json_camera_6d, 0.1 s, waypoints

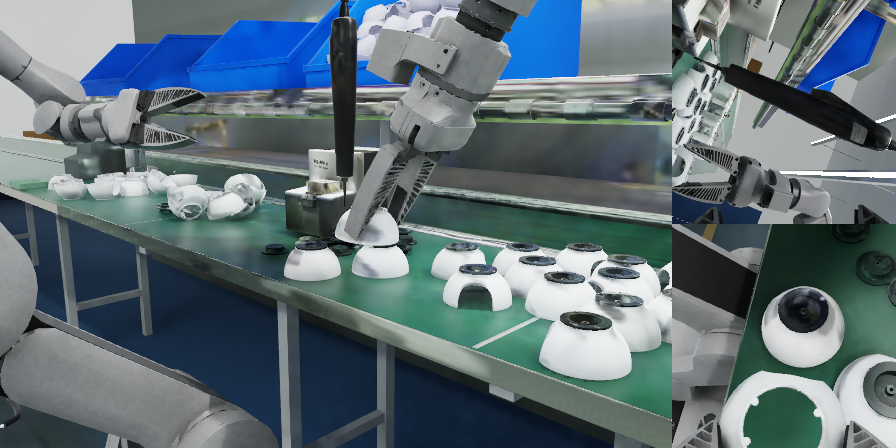R 46 -3 703, -40 80 44, 62 -12 78, 67. L -240 -178 996, 87 4 -50, 16 -97 19, 69. Camera 224, -1 -98 -20
{"right": {"position": [0.046, -0.003, 0.703], "rotation": [-0.681, -0.581, 0.446, 0.616, -0.124, 0.778], "gripper": 0.067}, "left": {"position": [-0.240, -0.178, 0.996], "rotation": [0.476, 0.244, 0.845, 0.157, -0.969, 0.191], "gripper": 0.069}}

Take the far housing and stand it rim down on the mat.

{"right": {"position": [0.057, 0.028, 0.699], "rotation": [-0.755, -0.519, 0.400, 0.553, -0.177, 0.814], "gripper": 0.061}, "left": {"position": [-0.240, -0.178, 0.996], "rotation": [0.473, 0.238, 0.848, 0.155, -0.970, 0.186], "gripper": 0.070}}
